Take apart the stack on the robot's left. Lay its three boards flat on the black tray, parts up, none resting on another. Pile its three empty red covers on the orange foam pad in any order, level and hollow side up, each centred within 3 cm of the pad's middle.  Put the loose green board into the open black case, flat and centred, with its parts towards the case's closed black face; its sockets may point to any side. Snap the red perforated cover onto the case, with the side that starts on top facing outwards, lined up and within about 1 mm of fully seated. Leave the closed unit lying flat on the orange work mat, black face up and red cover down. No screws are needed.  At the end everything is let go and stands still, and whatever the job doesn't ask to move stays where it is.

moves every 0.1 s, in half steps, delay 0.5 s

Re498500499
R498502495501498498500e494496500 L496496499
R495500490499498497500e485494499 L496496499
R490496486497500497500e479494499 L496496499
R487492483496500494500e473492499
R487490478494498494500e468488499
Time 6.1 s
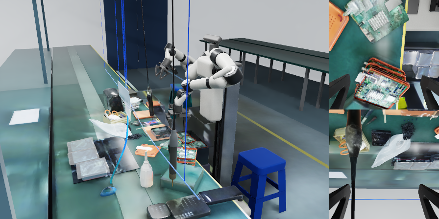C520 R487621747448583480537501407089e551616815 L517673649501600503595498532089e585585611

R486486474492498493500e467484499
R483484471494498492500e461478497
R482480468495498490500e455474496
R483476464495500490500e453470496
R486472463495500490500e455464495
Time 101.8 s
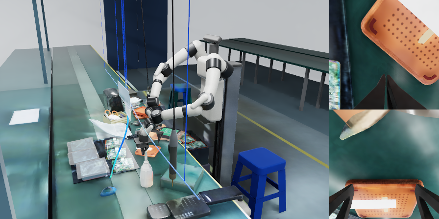C520 R479706665492598480594501467080e500605735 L466709628492599510593504536002e555625626

R501508496 L501508503
R501506498 L502506501
R500506500 L500506500
R500508500 L500506500
R501506498
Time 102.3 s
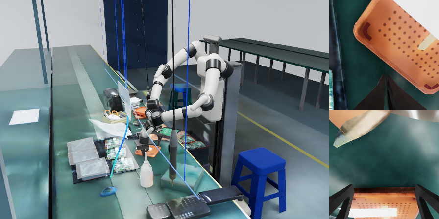C520 R478710665491598480594502466080e500607734 L466711629492599510593503536002e554626627

L501504503
L501504503
hold
hold
hold
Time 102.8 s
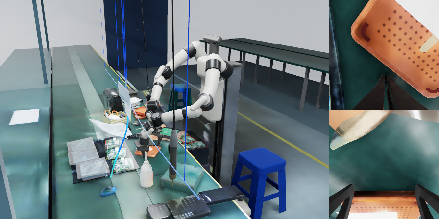C520 R478711665491598480594502466080e501608734 L466713629492599511593503536003e554627627

hold
hold
R500502500 L501504504
R499504502 L502506507
R500504500 L502506511
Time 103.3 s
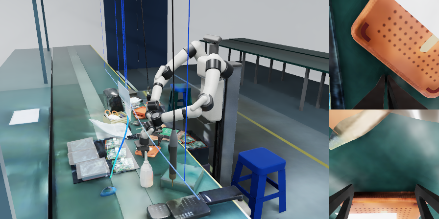C520 R479711665491598480594502467080e501609733 L466713629492599510593503536003e554627627

R499504502 L503504514
R502504501 L502504518
L503506522
R502504501 L503506527
R502504501 L503504529
R499496491 L503504533
R498488482 L504506536
R499478468 L504500529
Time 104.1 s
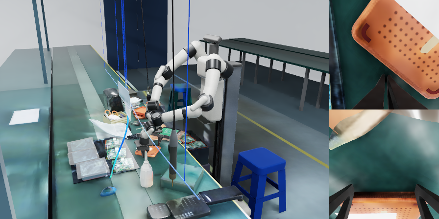C520 R479711665492598480594501467080e501609733 L466713629492599509593504536003e554627627

R499468455 L504494525
R500462458 L505478523505502498500
R500456464494500500500 L505466527505504498500
R497454473493500502500 L504466536508504496500
R497454478493500502500 L503474539510504497500
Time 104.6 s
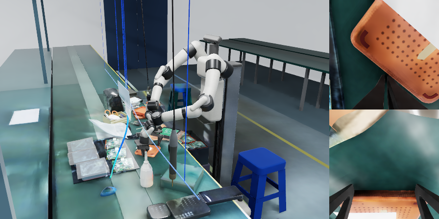C520 R479711664492598481594501466080e501608732 L466712631491599508593506537003e555627627

R498466482 L503488546510506497500
R495478483 L503496544510506495500
R498484482 L503502544510506495500
R498484482 L505502544510506495500
R498484482 L505504544510506495500
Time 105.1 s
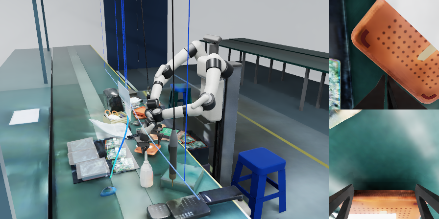C520 R479706661492598483594502467080e501606730 L466706628490599505592507538002e556624625

R498484482 L505504544510506495500
R498482482 L503504544510506495500
R498484482 L503504544510506495500
R496470482 L505488544510506497500
R494456481 L505474544510506497500
R499444491 L512462555510506497500
R503440503493502502500 L518462568510506497500
R514458526 L531480592510510495500
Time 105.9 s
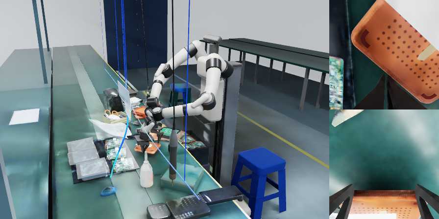C520 R479705661492598483594502467080e501605731 L466705628490599505592507538002e556623624

R521476543495504502500 L543498607511510493500
R527486550496506501500 L549504613513510494500
R523482549493506502500 L545504612512510496500
R520480545492506504500 L546504608510510495500
R521482548493506502500 L548504609510510495500
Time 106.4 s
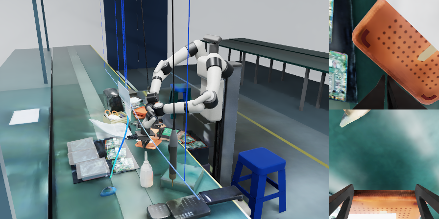C520 R481698664493598483594501466080e499600736 L468698631489599504592509538002e559621622

R520482545493506502500 L547502606510510495500
R518480545494508504500 L547502606510510497500
R517480547494508504500 L547500606510510497500
R519482547494506504500 L551502605510510495500
R515484548494506504500 L550500605510510495500
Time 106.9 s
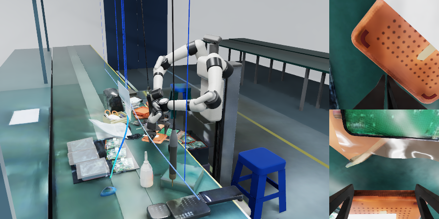C520 R490698680493598484593500464080e497595752 L477697648490599505593507535002e562621621

R513484547494506506500 L550498605510510495500
R512484549494508506500 L547496606510510497500
R512484549494508506500 L550496605508510496500
R510484548494506506500 L550496603508508494500
R511484546494506506500 L549494600510510495500
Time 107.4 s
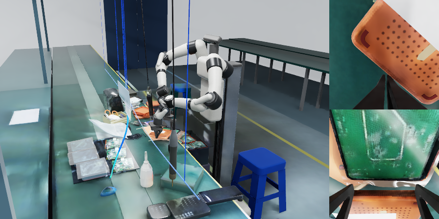C520 R501697698494599484592499461080e500590767 L487698666491599506595507532002e562623622

R500484530493506508500 L539490586510510497500
R496484518495506507500 L535492574510508495500
R485484501495504507500 L525494554508506494500
R479484488493502508500 L521496542508506494500
R476484483493502508500 L521496535508506494500
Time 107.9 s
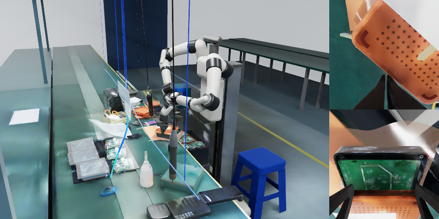C520 R511698714494598484591499459080e505586778 L495698682491599506595507529002e560626626

R479484482494502506500 L521496535508506494500
R480484480494502506500 L521496535508506494500
R480484480494504506500 L521498535508506494500
R480484480494504506500 L521496535508506494500
R480484480494504506500 L521496535508506494500
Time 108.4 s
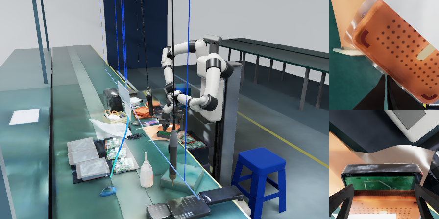C520 R513698718494599484591499458080e507584782 L497697687490599507596507528002e558627628

R479486486494502506500 L524500538508504494500
R480488491494500506500 L525504543508504494500
R480492491494500506500 L526508545508504494500
R481496489492500506500 L524512545509504493500
R479502486492502506500 L524518538507504492500
R480506484494502504500 L526524535507504492500
R479508482494502506500 L524524534507506492500
R478508477494500506500 L523524530507506492500
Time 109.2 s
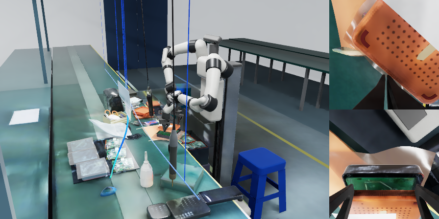C520 R513698720493599485591500459080e507584782 L497698688489599507595508529002e558628629

R481506476494500506500 L523522530506506494500
R478508477494500506500 L521522531508506494500
R480502478494500506500 L522514533509506493500
R480496478494500506500 L522508533509506493500
R480488478494502506500 L523502531508504494500
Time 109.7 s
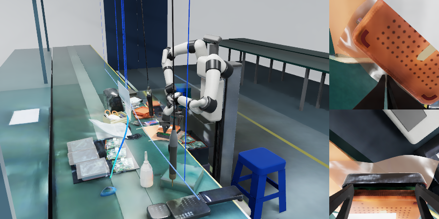C520 R513702721494599484591499458080e507586783 L497703689490599507595508530002e558631631

R480488478494502506500 L521502531508504494500
R480490478494502506500 L521502531506504494500
R480490480494502506500 L521502531507504492500
R480488478494500506500 L521502531507506492500
R480488478494500506500 L521502531507506492500
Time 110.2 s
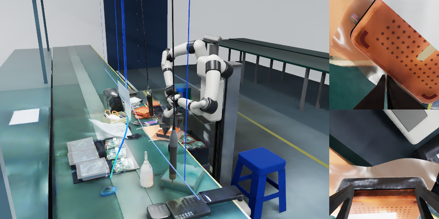C520 R513704721494598484591499458080e507588782 L497705689490599507595508529002e559632631

R480490478494502506500 L523502531507506492500
R480490478494502506500 L523502531508506494500
R480492478494500506500 L521504531508506494500
R480494478494502506500 L521508531508506494500
R480494478494502506500 L521508531507506492500
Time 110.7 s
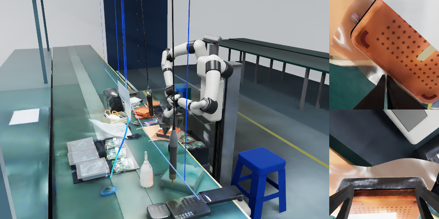C520 R513704721494598484591499458080e507588782 L497705689490599507595508530002e559633631

R480494478494500506500 L523506531507506492500
R478492477494500506500 L522506533508506494500
R478492477494502506500 L522506533508506494500
R480494478494502506500 L523506531507506492500
R478494477494502506500 L523506531507506492500
R478492477494502506500 L523504531507506492500
R476492477495500507500 L524504534507506492500
R476492477494502506500 L522504533509506493500
R478492477494502506500 L523504531509506493500
R484492490494502506500 L519504519507506492500
R490490503494502506500 L512504508507506492500
R495480515495502507500 L508494494507504492500
R502468524 L502484484504502495500
R498446523 L503454486
R491436524501508503500 L500426494
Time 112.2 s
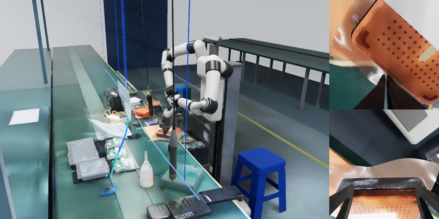C520 R513704721494598483591499459080e507588782 L497705689489599507595508529002e560633631

R482446532498522506510 L509420503514492497540
R478466549495534507510 L519432507525482494540
R476482566495546509506 L541464504538470488540
R476486568494550511500e570484565 L554484515550464486525
R477484564492552512500e574486560 L567500522561456484513
